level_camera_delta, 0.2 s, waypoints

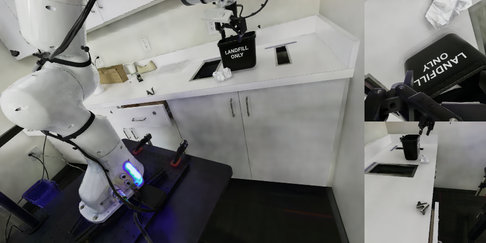R 186 192 913, 6 94 35, -63 -23 74, 87. Camera 374, -16 51 84, 95 30 0

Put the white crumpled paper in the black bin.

R462516493494533508500
